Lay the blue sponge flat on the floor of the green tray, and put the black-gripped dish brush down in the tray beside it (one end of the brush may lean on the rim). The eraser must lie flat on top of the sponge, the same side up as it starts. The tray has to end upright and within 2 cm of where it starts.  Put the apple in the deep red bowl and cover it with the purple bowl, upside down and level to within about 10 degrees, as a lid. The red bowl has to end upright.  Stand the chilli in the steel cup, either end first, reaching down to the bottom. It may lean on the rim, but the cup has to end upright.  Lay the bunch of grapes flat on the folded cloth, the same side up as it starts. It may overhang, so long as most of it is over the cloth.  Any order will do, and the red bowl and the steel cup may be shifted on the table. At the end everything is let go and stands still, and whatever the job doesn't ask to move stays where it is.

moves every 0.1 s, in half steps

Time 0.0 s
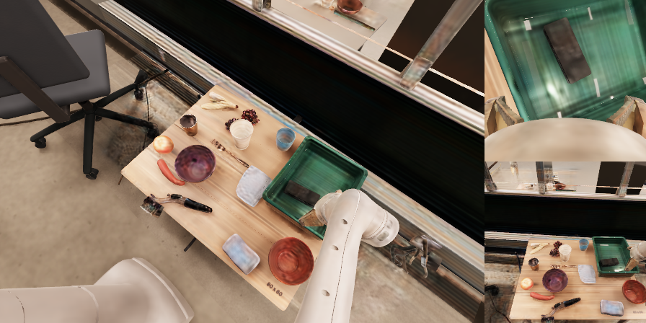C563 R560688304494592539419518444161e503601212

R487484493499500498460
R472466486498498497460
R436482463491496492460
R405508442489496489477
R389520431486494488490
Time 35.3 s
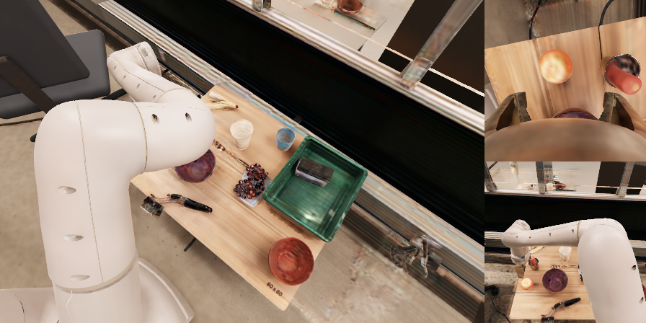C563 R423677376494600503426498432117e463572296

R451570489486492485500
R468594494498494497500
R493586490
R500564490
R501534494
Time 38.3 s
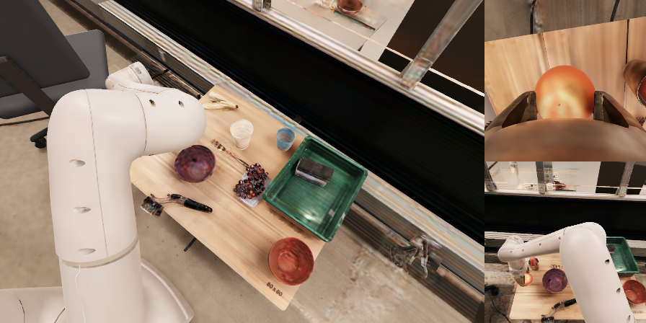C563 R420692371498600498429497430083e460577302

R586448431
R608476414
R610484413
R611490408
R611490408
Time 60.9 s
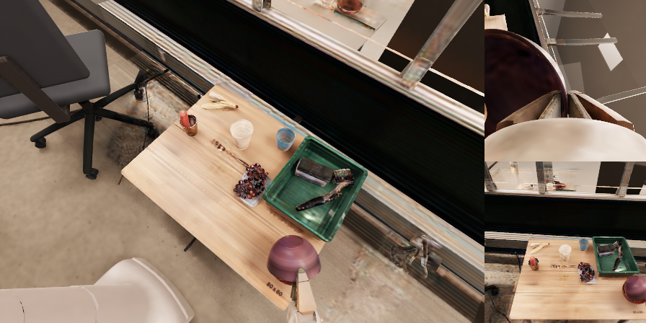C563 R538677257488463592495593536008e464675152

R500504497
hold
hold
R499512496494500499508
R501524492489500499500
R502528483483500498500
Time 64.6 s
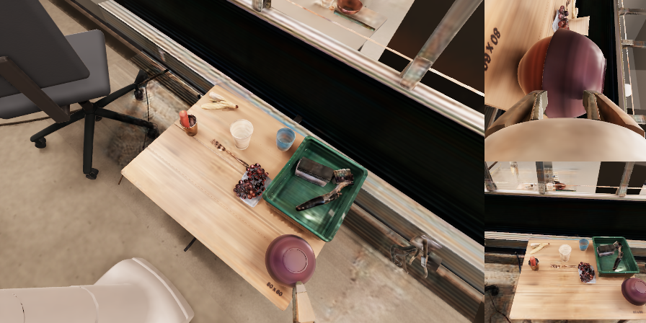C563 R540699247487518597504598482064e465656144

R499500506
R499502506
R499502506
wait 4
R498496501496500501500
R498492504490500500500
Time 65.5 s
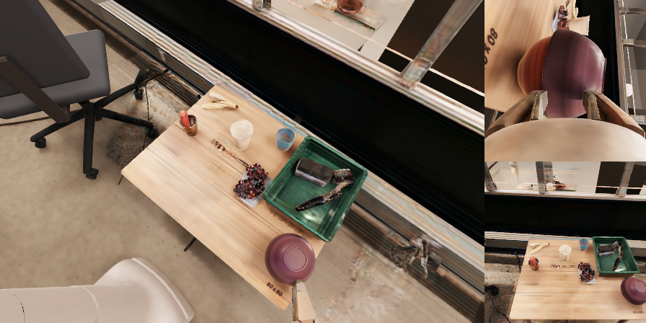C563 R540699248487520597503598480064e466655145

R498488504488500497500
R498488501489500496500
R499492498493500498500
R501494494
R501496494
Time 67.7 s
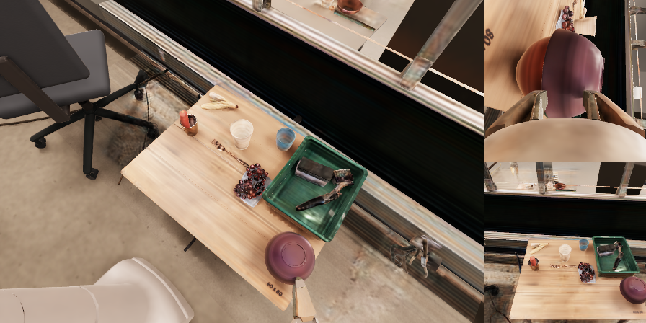C563 R539696249487526596505596474064e466650144

hold
hold
hold
hold
R501498502
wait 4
R500504500
R500510500
R500510500
R500508500
R500506500
R500504500
R500504500
hold
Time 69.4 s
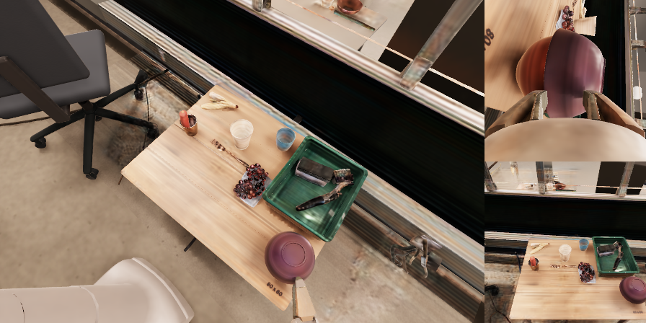C563 R539697249487526596505597474064e466650144

hold
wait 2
R503502485
R505502471
R507492460500500500540
R507482454500502500540
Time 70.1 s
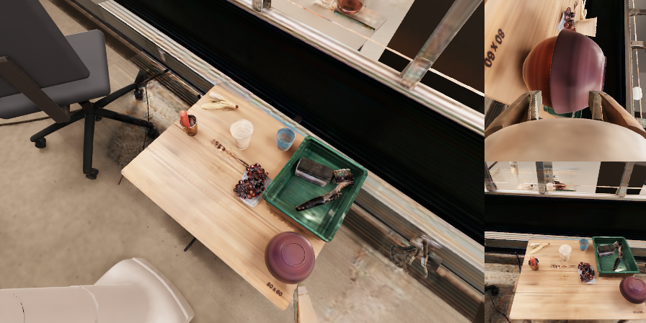C563 R540697244487526596505597474089e465650143

R508466448500502500530
R509456446500500500511
R510460454
R508470464
R503484480
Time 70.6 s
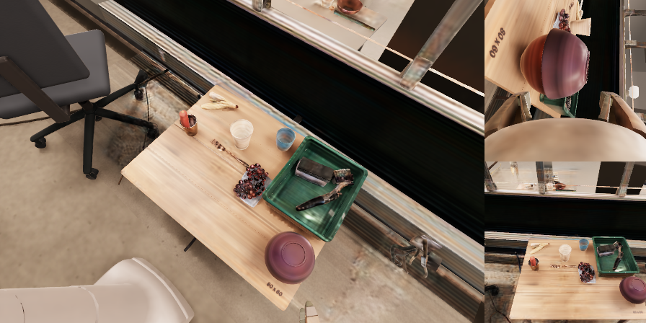C563 R542689234486526596505597474108e463645141

R503492490
R499496496
R499496496
R499498496
R499498496
R499498498
hold
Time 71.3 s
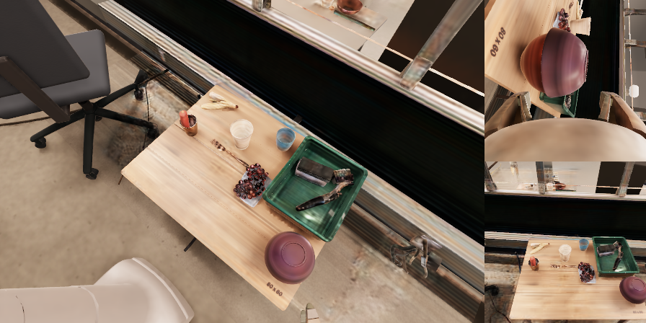C563 R542688233487526596505596474108e463645141

hold
hold
hold
hold
hold
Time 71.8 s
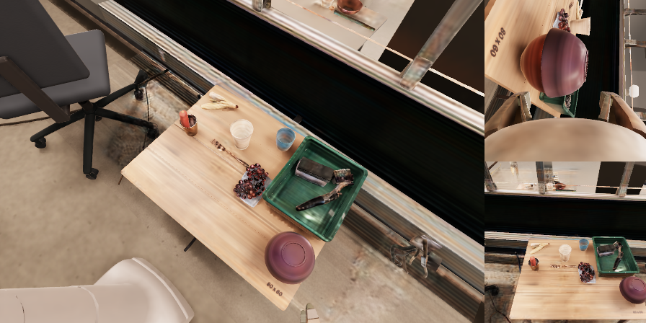C563 R542688233487526596505596474108e463645141

hold
hold
hold
hold
hold
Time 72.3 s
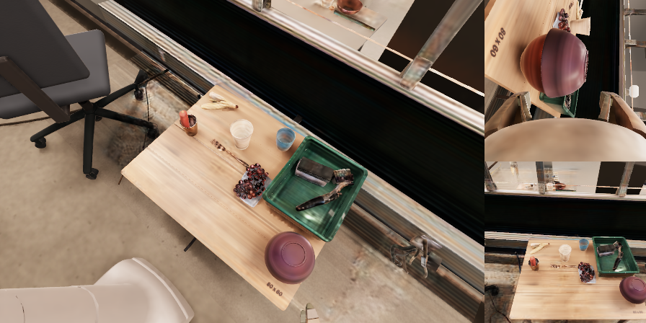C563 R542688233487526596505596474108e463645141

done
